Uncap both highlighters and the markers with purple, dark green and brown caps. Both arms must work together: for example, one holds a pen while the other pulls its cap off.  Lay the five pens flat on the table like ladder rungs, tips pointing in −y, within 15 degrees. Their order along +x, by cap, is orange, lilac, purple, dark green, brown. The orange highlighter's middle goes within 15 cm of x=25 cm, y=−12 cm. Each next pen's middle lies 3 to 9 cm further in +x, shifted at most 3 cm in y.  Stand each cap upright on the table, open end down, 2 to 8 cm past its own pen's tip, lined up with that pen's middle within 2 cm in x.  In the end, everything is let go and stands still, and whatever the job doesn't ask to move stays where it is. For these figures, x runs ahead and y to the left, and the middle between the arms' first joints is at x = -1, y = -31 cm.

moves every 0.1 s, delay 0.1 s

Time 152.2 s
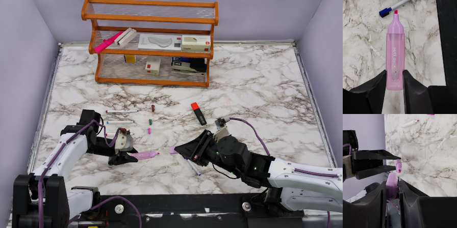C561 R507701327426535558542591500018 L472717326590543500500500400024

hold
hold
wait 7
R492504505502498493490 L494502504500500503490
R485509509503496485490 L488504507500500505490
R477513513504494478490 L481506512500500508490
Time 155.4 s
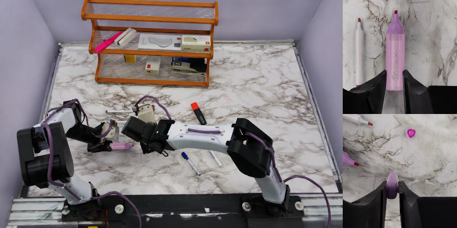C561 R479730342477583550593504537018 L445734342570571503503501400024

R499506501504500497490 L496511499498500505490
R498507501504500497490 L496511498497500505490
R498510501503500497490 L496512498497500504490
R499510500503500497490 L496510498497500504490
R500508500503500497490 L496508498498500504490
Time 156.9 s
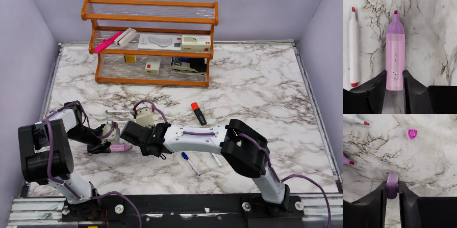C561 R479733343480582553593499537018 L444737342567574502504499400024

hold
R499498500
R498497501
R497497501
R497497501
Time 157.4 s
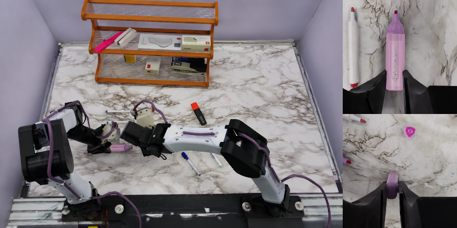C561 R480734343481583552593498537018 L444737342567574502504499400024

R497498501 L501501500
R498501500 L501503500
R499501500500500501530 L501503500500500500519
R499502500500500501530 L501502500501500500519
R499502500500500501528 L500501500501500500518
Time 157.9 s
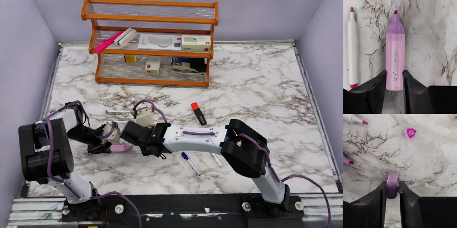C561 R479733343480583553593499537045 L444738342567574502504499400040

hold
hold
hold
hold
R498496502501500502500 L500494502503500500500
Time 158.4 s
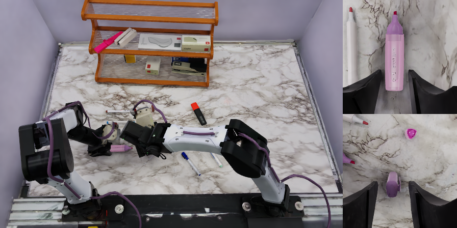C561 R479733343479582553593500537047 L444738342567574502504499400042

R497491503501500503500 L501488504505500501500
R497481504502500505500 L501478504509500502500
R498471504502500506500 L501469503512500502500
R501461504502501509493 L502461502509493501500
R504451503501502511493 L503458499503486500500
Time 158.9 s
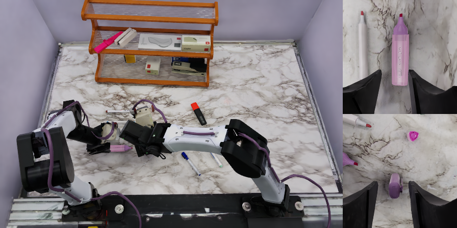C561 R478731343478582554593501537046 L443731344565575511504511401042

R516452503500502513494 L513463500498480498500
R528461502498503513500 L523466504496477496500
R539477502496503512500 L532475509495475496500
R539484504496503512500 L535483514495472496500
R535487503497503513500 L535491518495470497500
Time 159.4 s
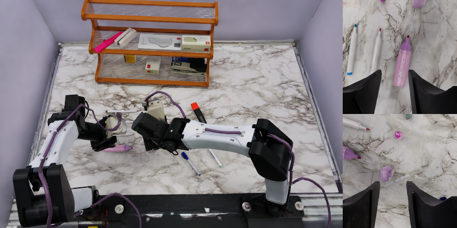C561 R488720344471579554594512533041 L453720343563574522524509403042

R532487501497502514500 L534494523497468497500
R530486501498501515500 L533494528500467497500
R530486502498501516500 L533493531502466497500
R530487502498501516500 L533490534503465497500
R530488502498501516500 L534489536504465497500
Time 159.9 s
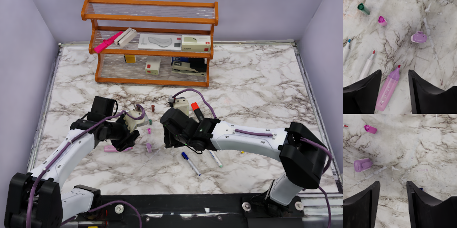C561 R503719345464576554593525527041 L468721346555577533550502414042

R529489501498500515500 L534490537504465497500
R530489501498500515500 L535489538505465497500
R530490500498499514500 L537483541507465496500
R530490499499498514500 L540479543509465495500
R530491498499498513500 L541478543509466494500
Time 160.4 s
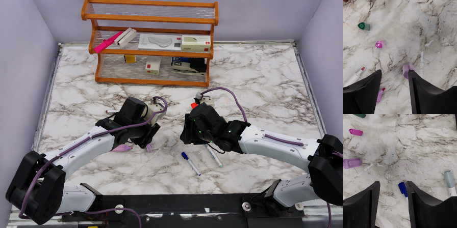C561 R517717346457572555590539519041 L482724351540580545574500433042

R530492498499497513500 L540480540508466494500
R530493497499497513500 L540481539508466494500
R531494497499496513500 L540481537508467494500
R530494495499496512500 L540483534507467495500
R529494495500495512500 L537485531506467496500
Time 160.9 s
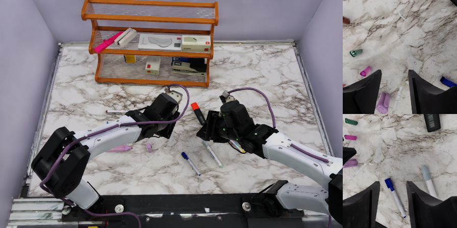C561 R534715348451566556584552512041 L500722360524578557593499463042

R528494494500494512500 L536488529505468496500
R529496492499494512500 L534491527505468497500
R529497491499493512500 L532494525505468497500
R528498489498493512500 L532496524504468498500
R527499487498492512500 L530500523504468498500
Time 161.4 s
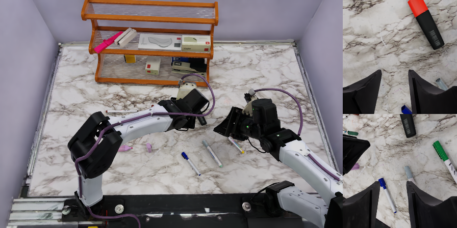C561 R547713351447560559578562507041 L514723367508579561599497490042

R525499486498492512500 L527502522504470499500
R514499485499490510500 L515501516504476500500
R509499484499490509500 L510502513504479501500
R506499484500490508500 L507501512505481501500
R507500486499492508500 L510500514506482501500
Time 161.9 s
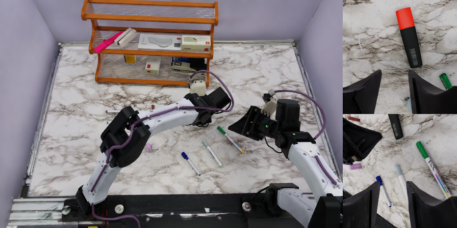C561 R558712351441556559572569506041 L525727371493580560598495518042

R507500488499493508500 L509501513506485501500
R503500488499492507500 L505501510505487502500
R502499489500492507500 L503498510505489502500
R501497490501493506500 L503496511506490501500
R501495491501494506500 L504496511506491501500
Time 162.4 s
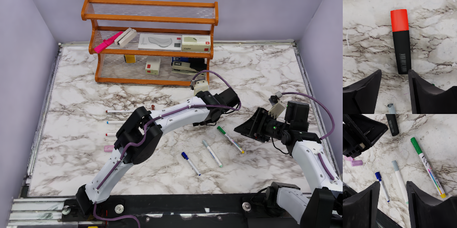C561 R562713350439555557569572504041 L529730373486580558596495529042

R501494492502494506500 L504497510506492502500
R501494493502494506500 L505497510506492502500
R499493494502494506500 L502496509506494502500
R496492495502494505500 L498494508506495503500
R495491495503494504500 L497492508506497503500
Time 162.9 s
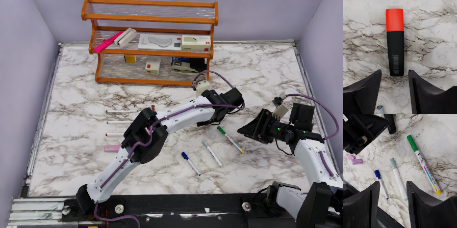C561 R564714349438554556567574503041 L531732373483581556594495535042

R495491496503494504500 L498491509506498502500
R495490497503495504500 L499492510507498502500
R495490497503495504500 L499493510507498502500
R496490498503496504500 L499493509506498502500
R497492499503497503500 L499495506504499501500
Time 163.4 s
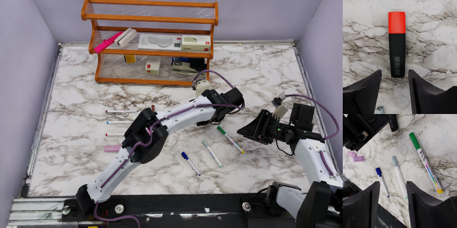C561 R564713348435553555566575506041 L530731375481579559593495536042

R498495499502498502500 L499497503
R498497499
hold
hold
hold
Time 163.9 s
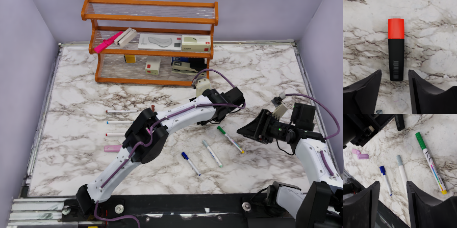C561 R563712348433550554564576508041 L530730376480577561593495537042

hold
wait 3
L501507499499499501500
L501512500499498502500
L501513500498497502500
L501515500498498502500
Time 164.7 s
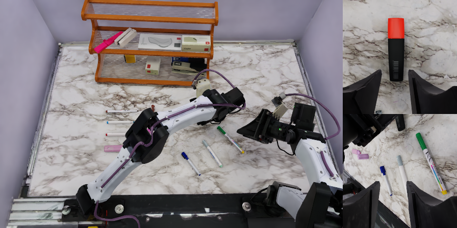C561 R563712348433550555564576509041 L530732375479577560593496538042

L500512500499498502500
L500509500499499502500
L500508500
L500509501
L500510501499499502500
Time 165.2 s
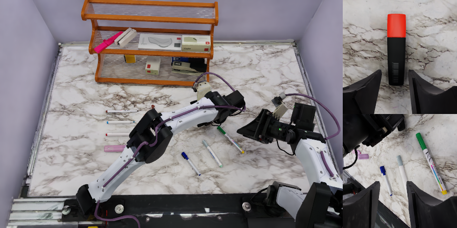C561 R563712348433550555564576509041 L530736375477578559592499538042

L500510501
L500509501
L499505500
hold
hold
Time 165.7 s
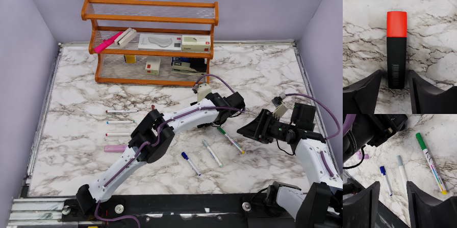C561 R563712348433551555564576508041 L530738375476578558592500539042

hold
L500501501
L500502501
L500502501500500501460
L500502501500500501460
L500501501500500500470
L500501501500500500476
L499501500500500500476
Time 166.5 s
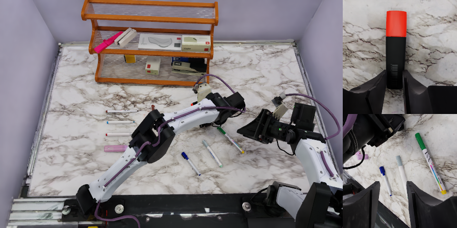C561 R563712348433551555564576508041 L530738375475578558592500539024

L499501500500500500476
R494499498500500501511 L500495501501500499490
R488499496500500501511 L501490502502500498490
R480498493500500502508 L502479503503500497490
R474500490499500503500 L502469503504500495490
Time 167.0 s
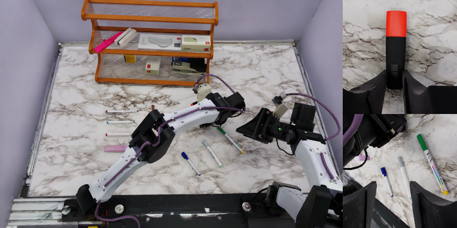C561 R561709348433549556564576510051 L530738375475578558592500539024

R472505487496501504500 L502457503505508494490
R473507487495503505500 L503445503507516493490
R473507489495503504500 L499435500509523492490
R474506490495504504500 L501430499510528489490
R474506492496504504500 L496441494510530488490
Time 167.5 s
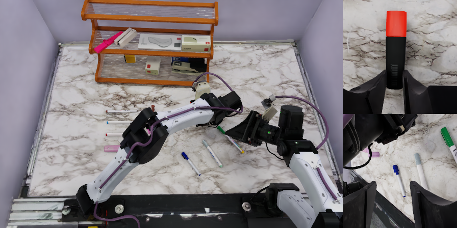C561 R550707343430546554560579511051 L526729373484576563597499525024

R475506492496505504500 L494454489510532489490
R475507492496505504500 L491468486509533490490
R476506493496506503500 L490474486509533489490
R476506494497506503500 L490475487510533488490
R476506495497506503500 L489474488511533487490
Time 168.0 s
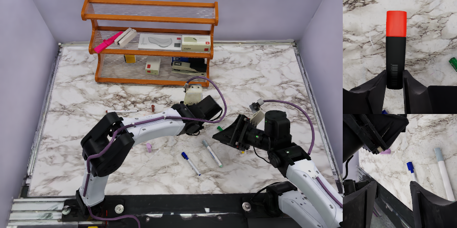C561 R538706339428544554557582509051 L515723363509574567599495491024

R477506495497506503500 L491473487511533486490
R477506496498506503500 L492473486512534486490
R477506496498506503500 L492475485512535487490
R477507496498506503500 L490477483512535487490
R477506496498507503500 L490477482512536488490
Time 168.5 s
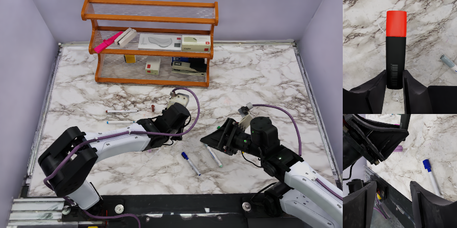C561 R528704335426540554552585508051 L504722355536569563591490459024

R477507497498507503500 L490477480512536488490
R477506497498507503500 L489478478512536488490
R477505498499507503500 L489479476513537488490
R476503498500506504500 L487481474513538489490
R475499497501506504500 L487482472513538489490
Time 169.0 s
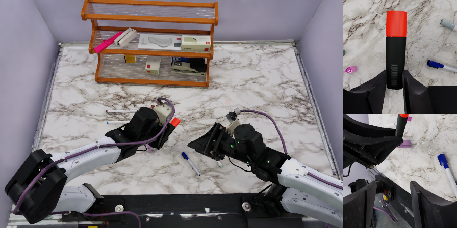C561 R517706330426542553551586503051 L493721347559562551572488432024

R475495498501506505500 L487482470513539489490
R474494499501506506500 L485485467512540490490
R472490501502506507500 L483489463511540491490
R470487501503506507500 L482492460510541492490
R469487501503505508500 L481494456509541492490
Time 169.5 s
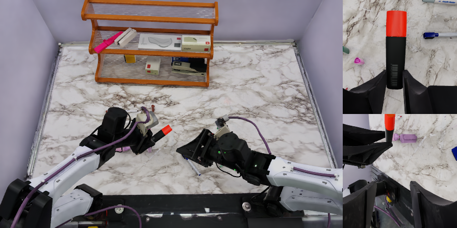C561 R508708327426542553550587501051 L482718341577554535546492411024

R469488501503505508500 L481495454509542491490
R472493504502505508500 L484492456508540490490
R474495504502505507500 L487486461509538488490
R482493505502505507500 L497484469508529488490
R481494505503504506500 L504484476506520487490
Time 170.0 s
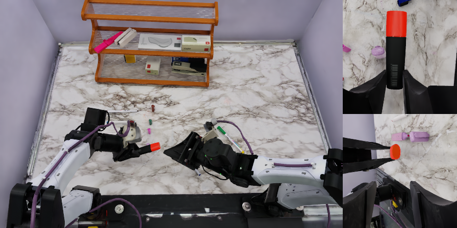C561 R498709326426539556546589499051 L471720329584554505509495400024

R481494505503503505500 L510484482505513487490
R480497504502502504500 L510483490504508488490
R482498502502502503500 L510483496503505489490
R485498501502502504500 L510484498503503489490
R486498501502502503500 L509485500502502490490
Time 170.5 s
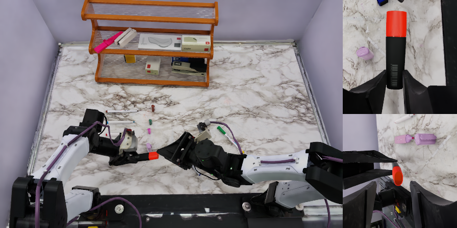C561 R493710327426537556545589499051 L472719326586551499500498400024

R487498501502501503500 L508487499501501491490
R489497502502501503500 L506490499501501493490
R489496501502501503500 L505492499500500495490
R489498500502501502500 L503495500
R490498500 L501497500
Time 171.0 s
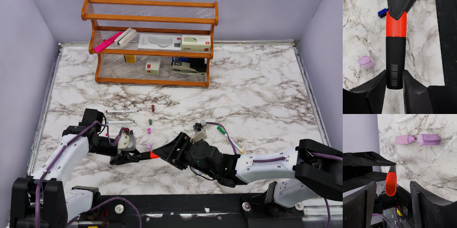C561 R490711327426537557544590499051 L474716326590544499499499400024

R493498500
R495497500
R496497500
R496497500
R497497500
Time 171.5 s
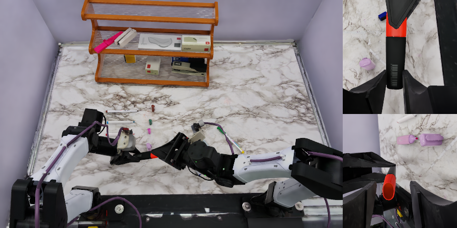C561 R489711327426536557544590499051 L474716326590544499499499400024

R497498500
R498498500
R499499501
hold
hold
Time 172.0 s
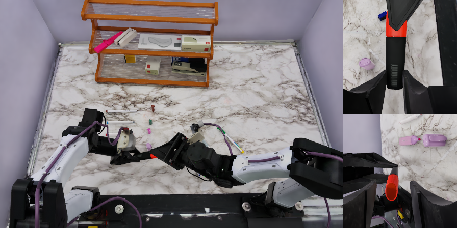C561 R488710327426534558542591500051 L474716326590544499500498400024

hold
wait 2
R501501499500500500490
R500501498499501500490
R500501497499501499493
R500501496
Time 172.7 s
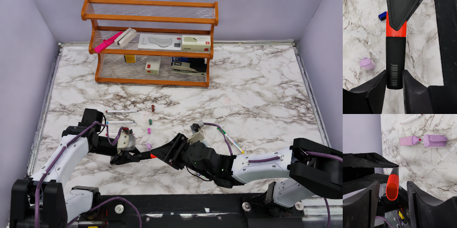C561 R488710327426534558542591500042 L474716326590544499500499400024

R501501497499501499460
R502502498499501498460
R502503498499501498472
R502501498500501499486
R502501498500501499486
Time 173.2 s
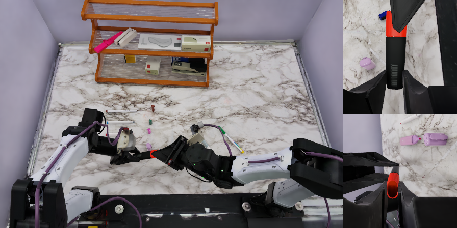C561 R488710327427535559542591499015 L474716326590544499500499400024

R501501498499500499486
R508498498
R515494498
R526490498
R532489498 L498503501
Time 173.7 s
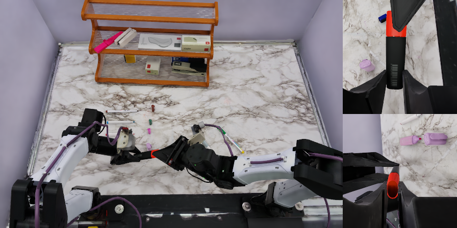C561 R489708326427535559543590499015 L475714325592539498499499400024

R535491498 L495507502500499505490
R529496501 L490514504500497509490
R527500503 L486521505500496513490
R520502500 L492513502499498507490
R519510499500499496490 L498507498
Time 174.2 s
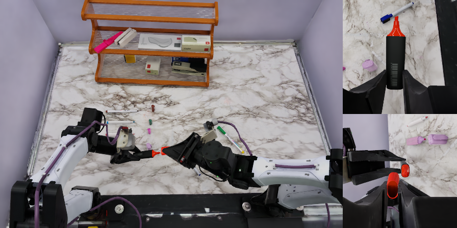C561 R498699326427531560538592499015 L473716327589545501500500400024

R519514499499499495490 L501503497
R518515498499498494490 L503500496
R516515498499498494490 L503498497
R516515498499498494490 L503497498
R516516498499498494490 L503497499
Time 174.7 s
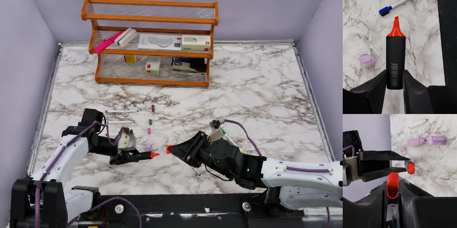C561 R502698326427531561538593498015 L473717326589546500500499400024

R514517498500498494490 L503497499
R511518498500498494490 L503497499
R508519498500497494490 L503497499
R506519499500497494490 L502497499
R506519499500498494490 L501498500
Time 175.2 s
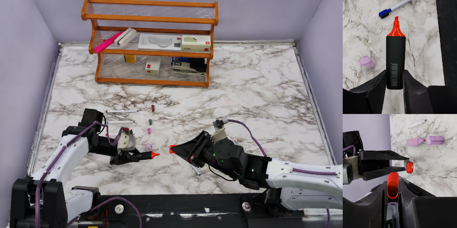C561 R504698326427532560539592498015 L473716326590544499500499400024

R506518499500498495490
R505516499500498495490
R503510499500499497490
R500503500
hold
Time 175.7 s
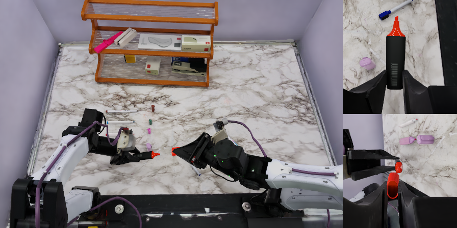C561 R505701326428535559543590499015 L474716326590544499500499400024

hold
R492506501501497493490 L493502500500500503490
R484511501502495485490 L487505501500500504490
R477514503504493479490 L480507502500499507490
R472506504505492477490 L475508503501500509490
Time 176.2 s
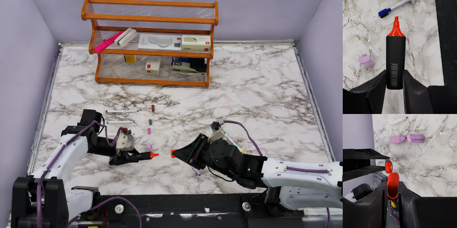C561 R503708326431545557555584500015 L471717326590544500501497400024

R472503503507491477490 L472509502502500511490
R473507500507490476490 L469511501501501512490
R476512501507491474490 L468513498500502513490
R478514502507492473490 L468513498500502514490
R479513504507492472490 L468513497500503514490
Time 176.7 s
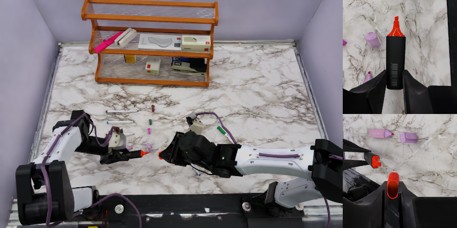C561 R491714327441563550578561514015 L461721329585553504505499400024

R480512504508492472490 L468514497500503514490
R482514504508493472490 L468516497499503514490
R484516503508493471490 L469517497498503514490
R487517503508493471490 L471519496498503514490
R488517504509493471490 L473520497498503514490
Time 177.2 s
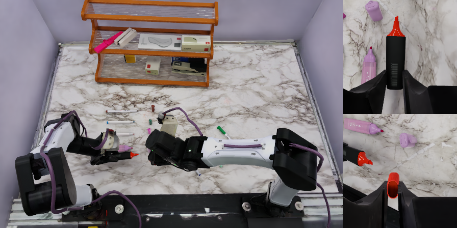C561 R482721328456576548590536526015 L452726329579561505506500400024

R492518504509493470490 L478522497499503513490
R495518503509493471490 L483523497499502512490
R501512502508495478490 L487519497499502510490
R506509502506497484490 L490518495498501508490
R508505503506498489490 L492515495497501507490
